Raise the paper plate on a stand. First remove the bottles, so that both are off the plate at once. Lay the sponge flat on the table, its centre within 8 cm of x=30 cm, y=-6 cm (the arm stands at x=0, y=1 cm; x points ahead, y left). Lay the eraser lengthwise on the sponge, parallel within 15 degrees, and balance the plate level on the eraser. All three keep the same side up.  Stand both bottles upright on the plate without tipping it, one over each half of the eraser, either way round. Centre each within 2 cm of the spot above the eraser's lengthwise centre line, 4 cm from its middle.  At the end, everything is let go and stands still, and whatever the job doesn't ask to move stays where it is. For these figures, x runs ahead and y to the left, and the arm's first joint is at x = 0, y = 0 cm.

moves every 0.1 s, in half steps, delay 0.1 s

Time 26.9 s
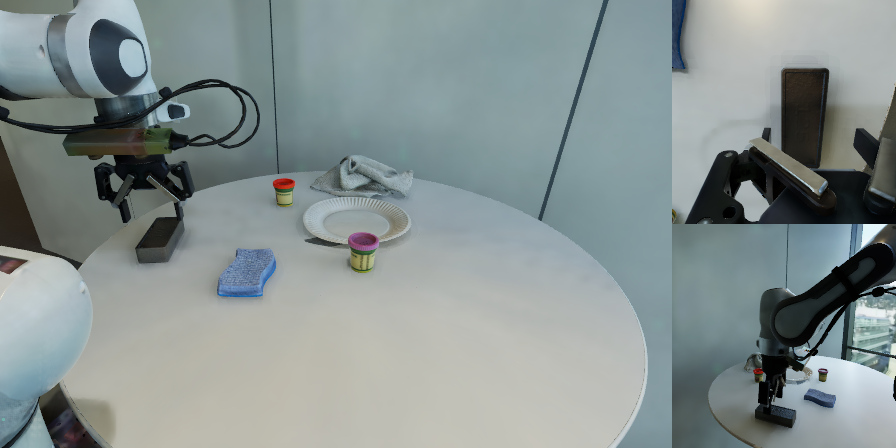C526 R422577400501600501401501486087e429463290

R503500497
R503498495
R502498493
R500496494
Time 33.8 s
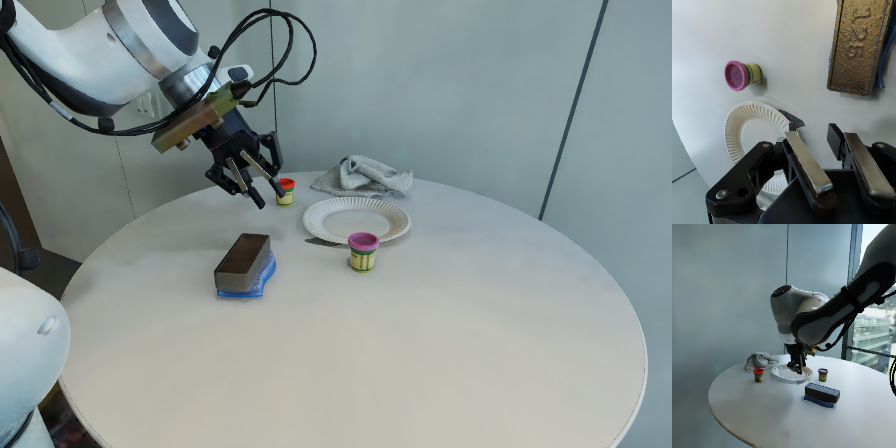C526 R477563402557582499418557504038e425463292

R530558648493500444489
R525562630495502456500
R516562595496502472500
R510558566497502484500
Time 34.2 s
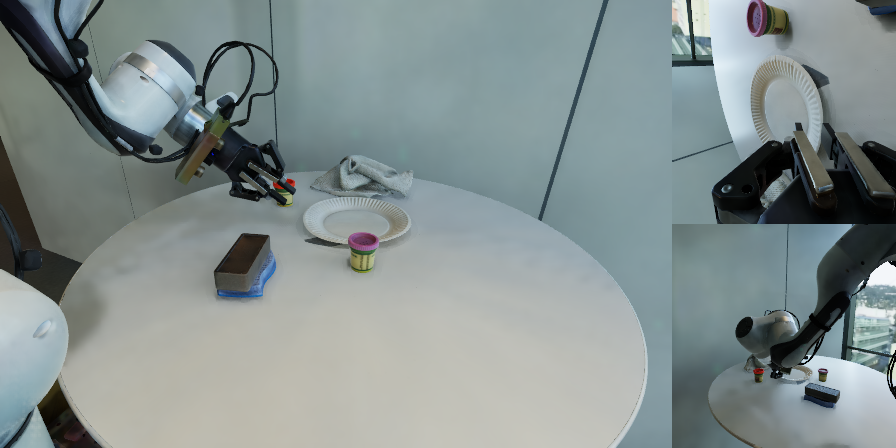C526 R481570421579561500439579501025e430465318

R501540539498502492500
R496520522
R493506512
R490500509
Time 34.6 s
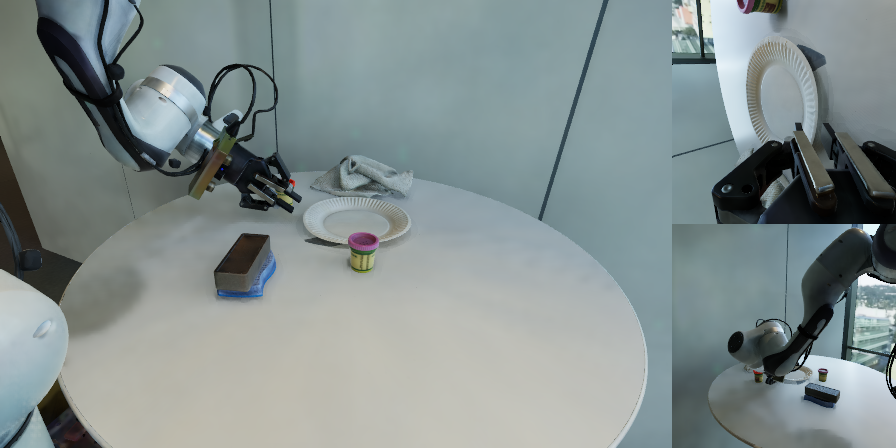C526 R483575426582557499443582501025e433469329

R492502507
R492506502
R498510501
R499508498
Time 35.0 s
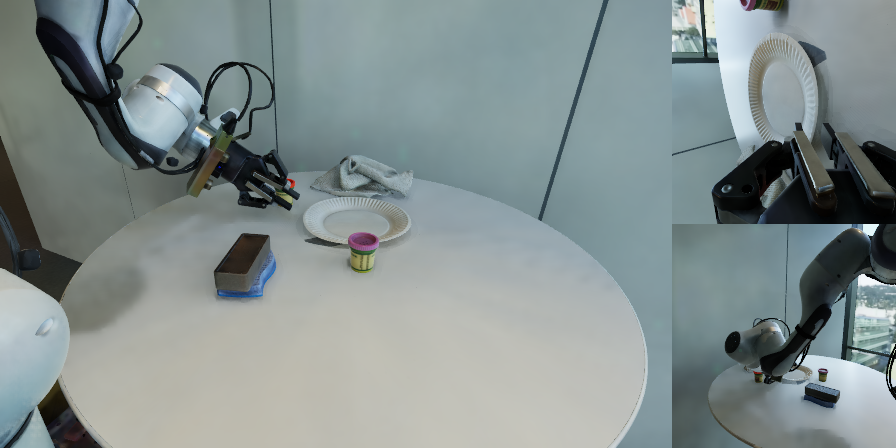C526 R482575428583556499444583501025e432469330

R501504498
hold
hold
hold
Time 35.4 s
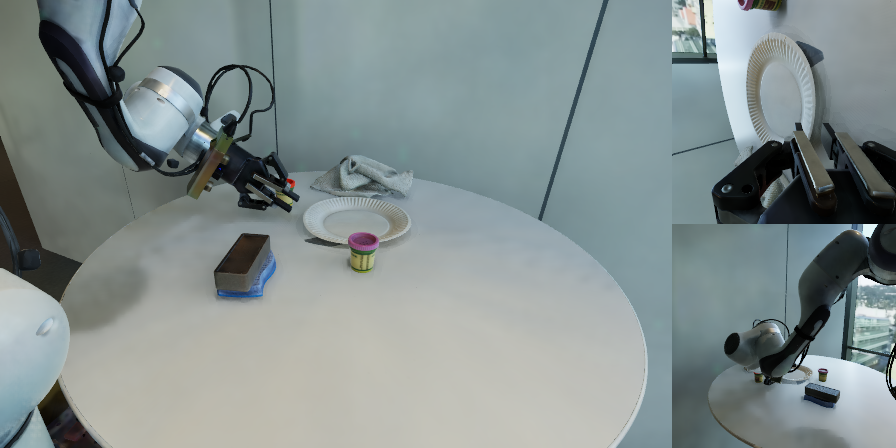C526 R482576428583556498444583501025e433470331

R508516498
R513534496
R518542497
R520544498
R528536502
R531528505
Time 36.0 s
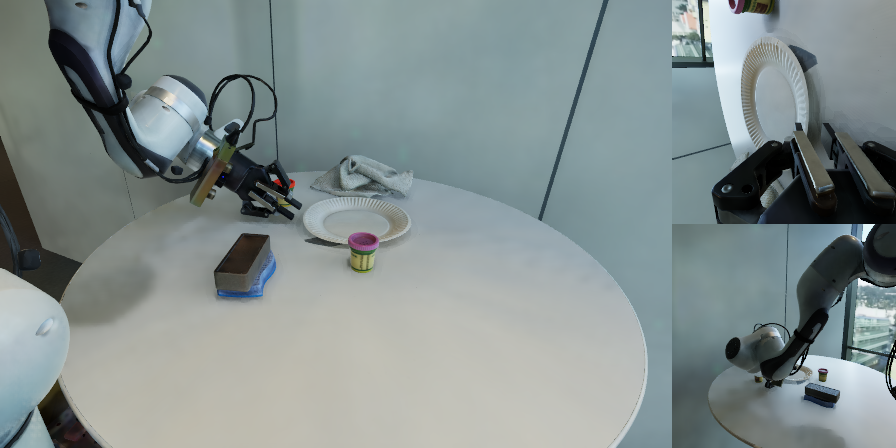C526 R484580426583556496444583501025e434471333

R538520507
R543514510503496503500
R541510511503496503500
R538510509501496504500
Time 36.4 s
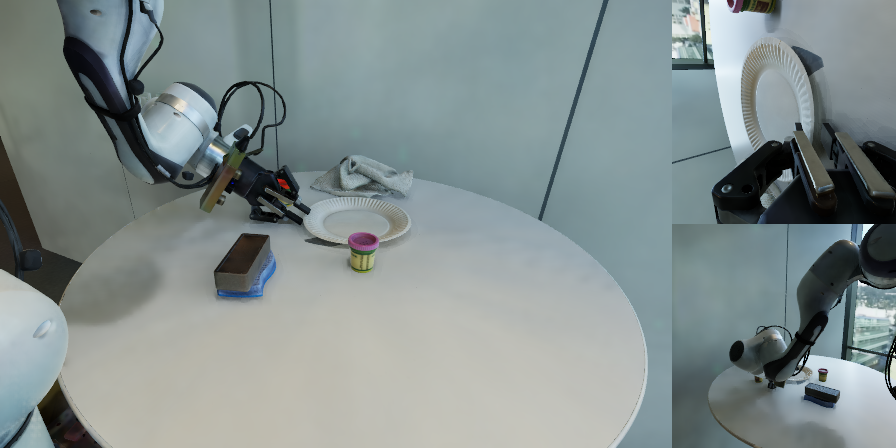C526 R488582426583556495444583502025e435471334

R526510511501494504474
R516510512501492504474
R510510512501492504478
R505508511499492504488
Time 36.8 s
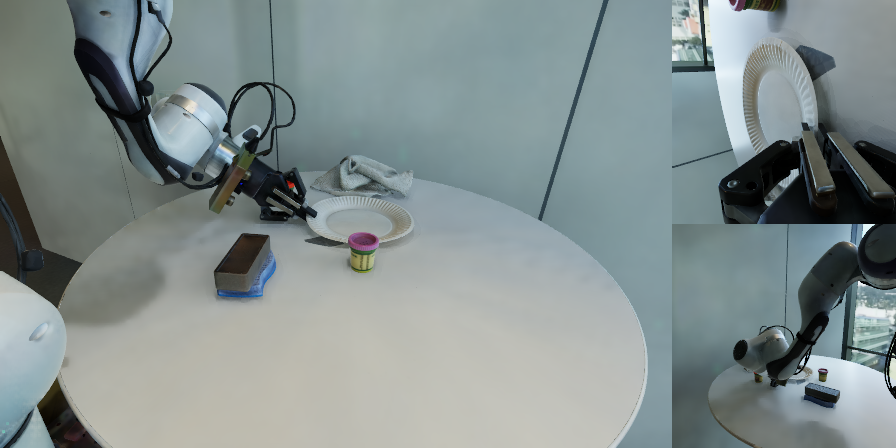C526 R492582426583556495444583503009e436472334

R505508509499492504493
R503510510499492504493
R504478507500494492493
R502446506499494482493
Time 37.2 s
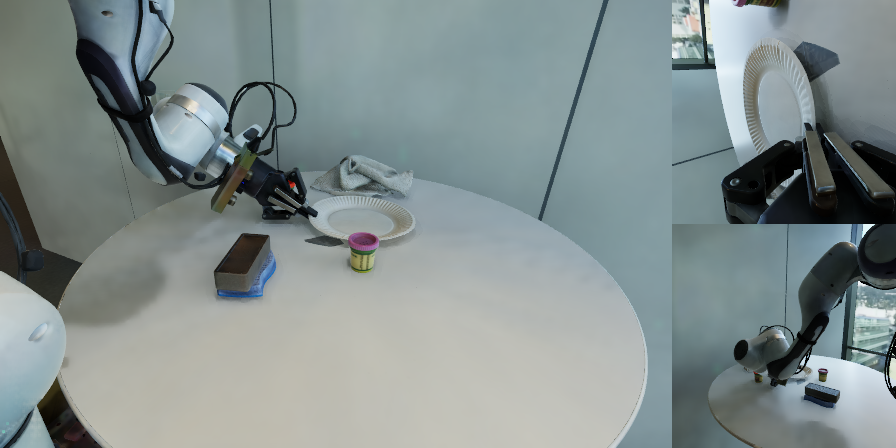C526 R493582427583555496445583502006e436472334

R501412502498496471494
R497384497497500463494
R477380480499504461495
R462386464499506463495
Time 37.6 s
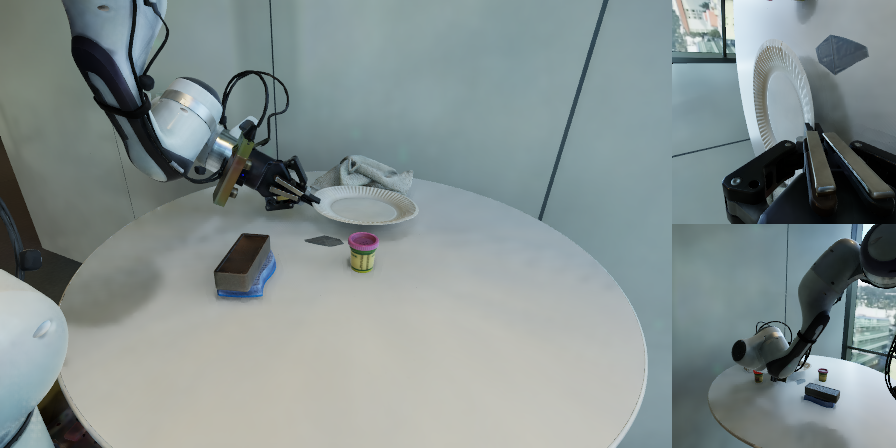C526 R494573428589546498454589500005e435471333

R431404431499512469495
R408420403499516475495
R386442373501522483495
R375454358501524489495
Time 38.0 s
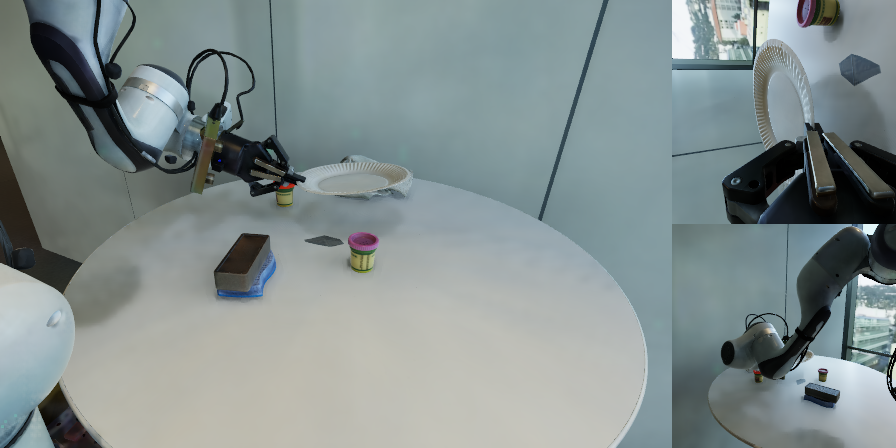C526 R485561422594534494466594500004e430469329

R374460352502526493495
R377462349503526495495
R379466351505526494495
R382468352503526495495
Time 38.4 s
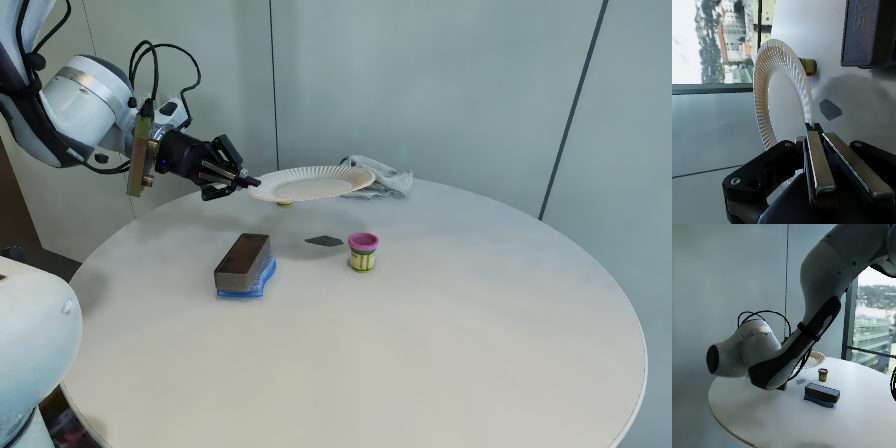C526 R466558405593532483468595503004e425466323

R394480363502524493495
R405490374502522493495
R435502403502516493495
R459510427502512493495
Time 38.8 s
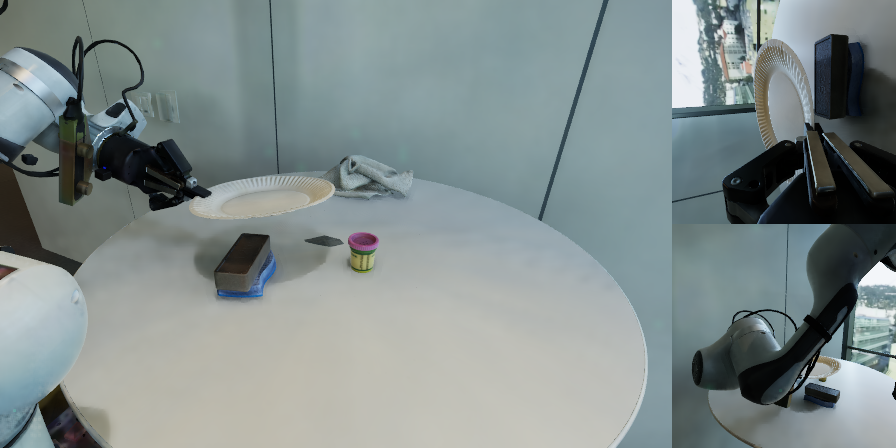C526 R449558389591532475468595507004e421465318

R481504449502510493495
R492496461500510494495
R495490470500508494495
R494488473500508494495
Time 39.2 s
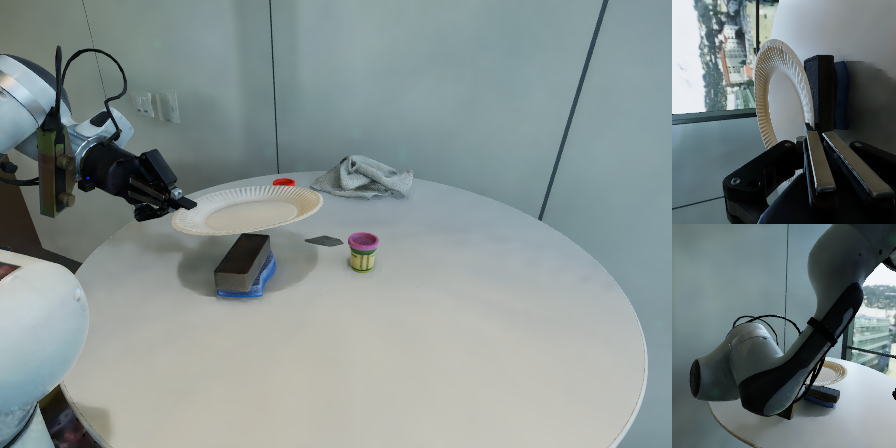C526 R446561385591532473469595508004e420465318

R494488473500508494495
R494488473500508494495
R494490479501506496495
R493492485
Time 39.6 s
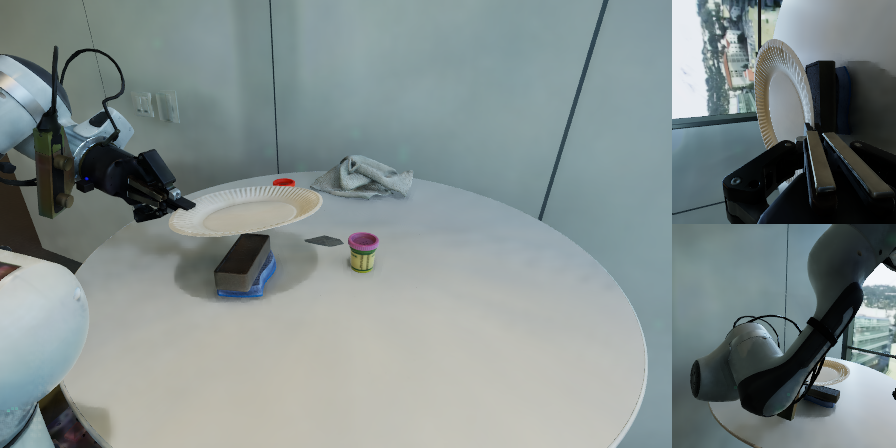C526 R446560383591531471470595508004e420465318

R496494493
R499496496
hold
hold
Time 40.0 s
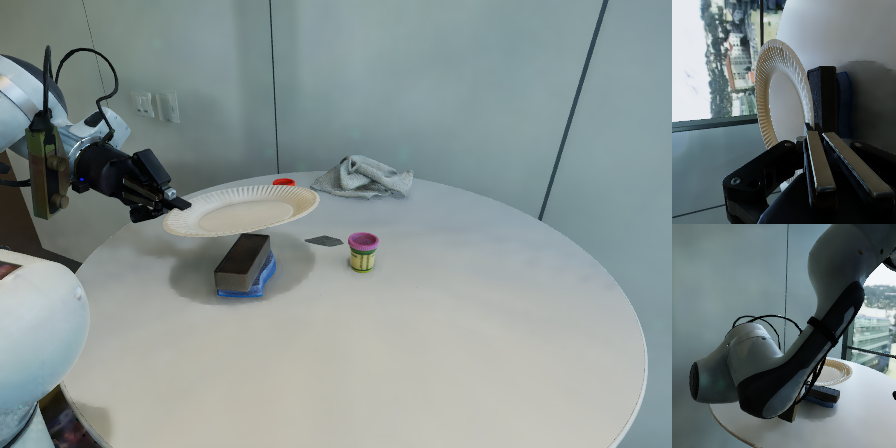C526 R446559381591530470472595509004e420465317

hold
R502520491503500510495
R502542485505498517495
R501556483508498520495
R506560486509498522495
R510552491507498517495
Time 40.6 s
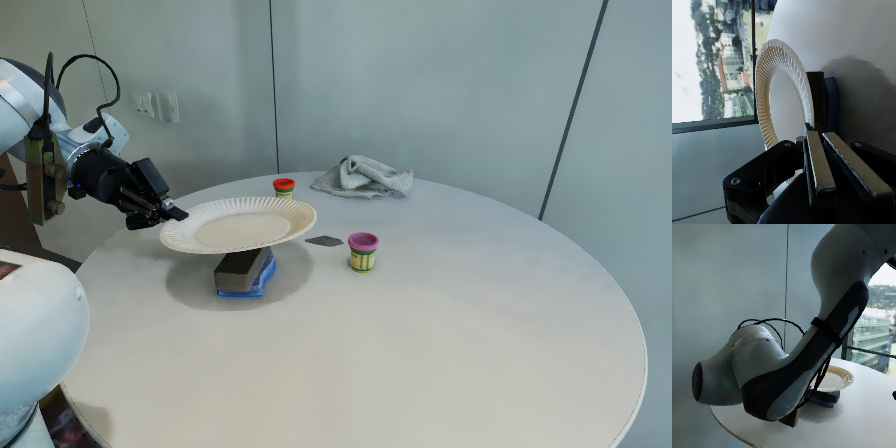C526 R444564379589535470466594510004e420465316

R511544495506500513495
R508532500505500509535
R507524502504500507535
R506518506504500507533
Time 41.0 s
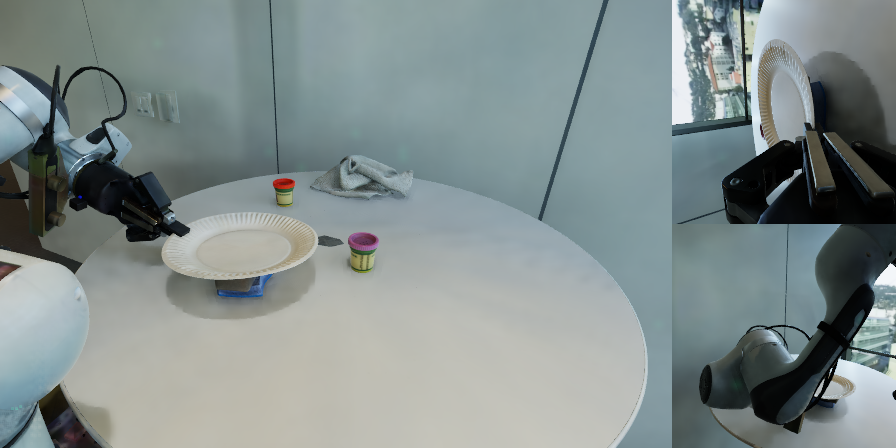C526 R445569378587539471463592511011e420465315

R506516506504500507523
R481508514502500508514
R458500521502500506500
R445486525
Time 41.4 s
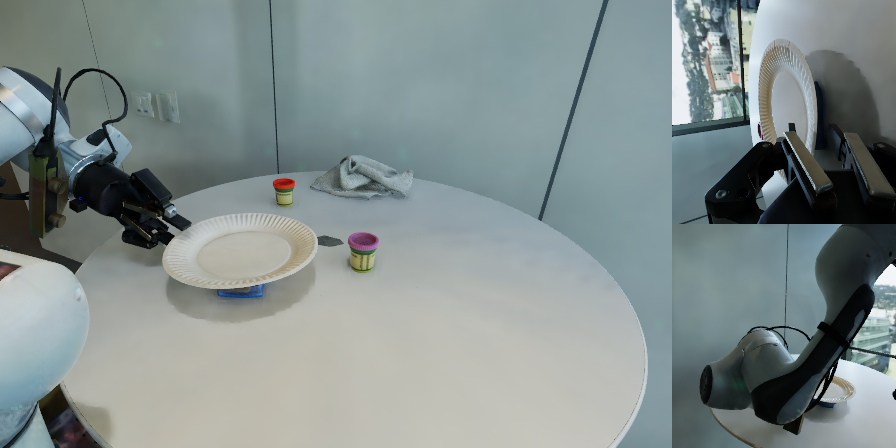C526 R444570378587540471462592512039e420465315

R436474530
R452456529501498502500
R473446527499500502500
R501448546500498513500
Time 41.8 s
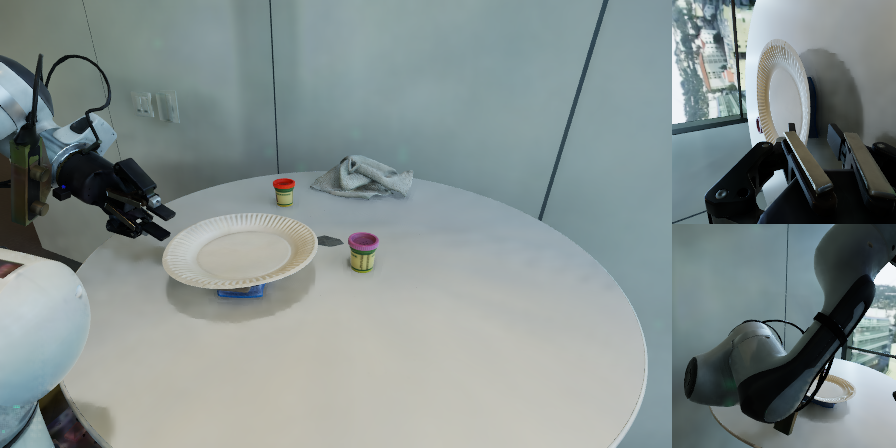C526 R437566381586543473460590514039e420464314

R524450564499498525500
R548462596505494543512
R567478626509492556512
R579494643512490567517
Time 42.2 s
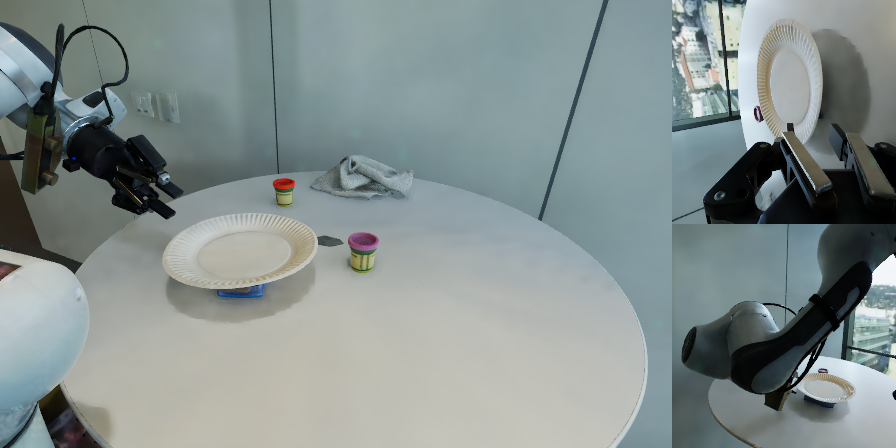C526 R440560390581553475449585516047e421464311

R582504653511488572508
R581512657513486571515
R580516660513486569508
R576520663513486569514
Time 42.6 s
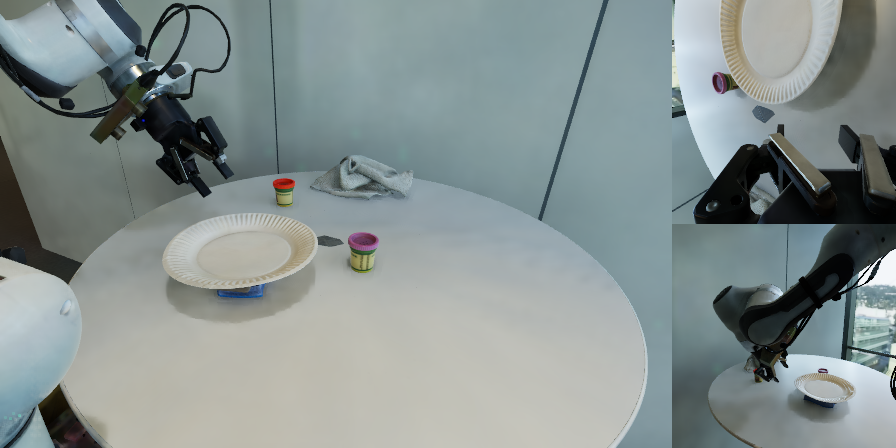C526 R452560411557580484422559520065e426464311

R576524669513484569508
R577530671512484567517
R579534670513484565512
R569540651510486555509
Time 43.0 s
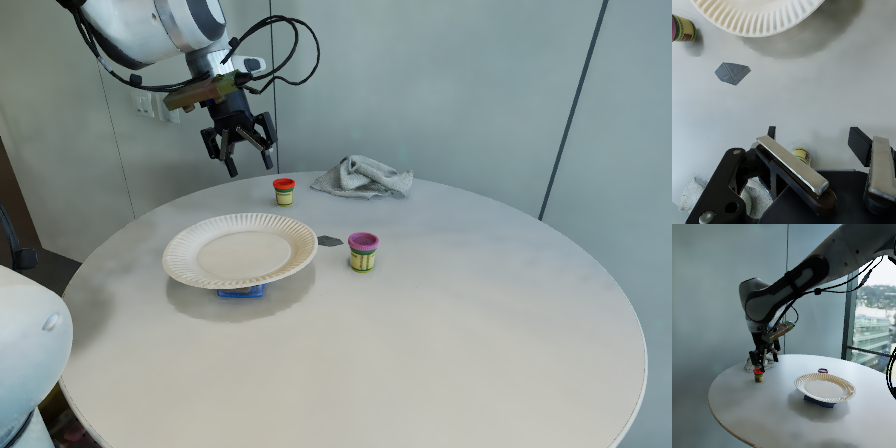C526 R463562431525597494405525520083e432466320

R560544635510486545500
R541546602504488528500
R528546577503490516500
R515534550500492508500
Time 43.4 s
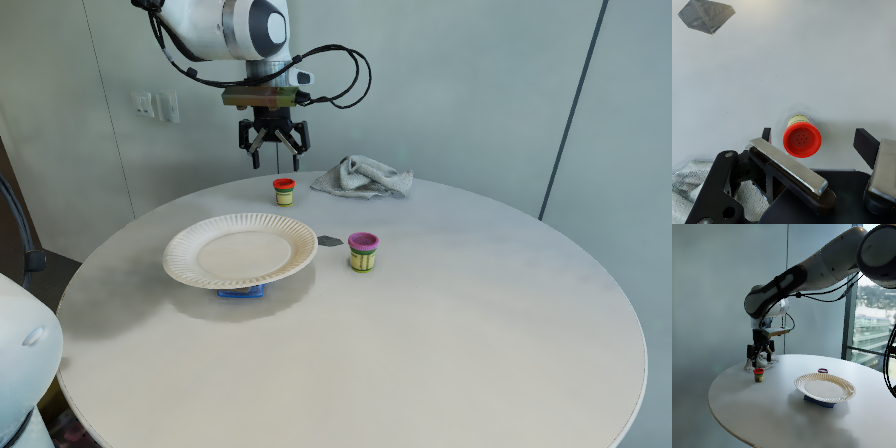C526 R471567447503600499402503517087e440472333

R510522533501492504500
R511510522501494502500
R509506516
R510506514
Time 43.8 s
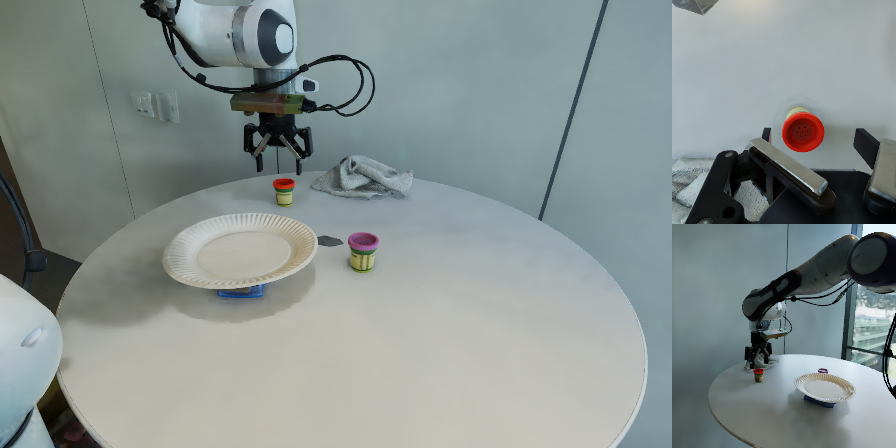C526 R471569450500600500401500516087e441474337

R510510512
R509510510
R509510508
R506506505
